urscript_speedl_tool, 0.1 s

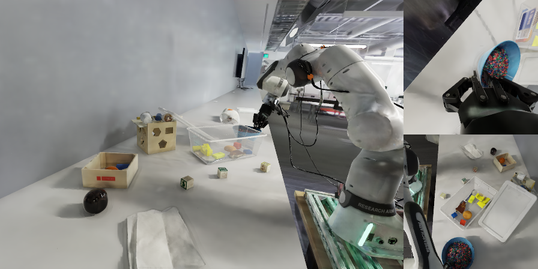R 365 304 1179, -37 90 -20, -78 -43 -45, 27. Camera 358, 2 29 96, 100 -8 0

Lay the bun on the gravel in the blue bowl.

speedl(in_tool([0.002, 0.003, -0.117, 0.00, 0.00, 0.00]), a=5)
rq_move(176)
